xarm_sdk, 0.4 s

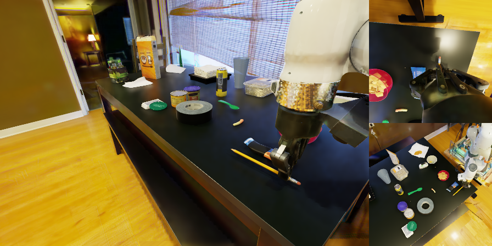R 280 157 30, -1 0 -100, 0 100 0, 6. Camera 170 513 330, 71 -53 -45, -62 -78 -7
arm.set_servo_cartesian([280.3, 156.7, 30.2, 179.9, -0.6, 179.8])
arm.set_gripper_position(62)

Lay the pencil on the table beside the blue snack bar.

arm.set_servo_cartesian([293.8, 163.1, 24.2, 180.0, 0.0, 179.7])
arm.set_gripper_position(0)
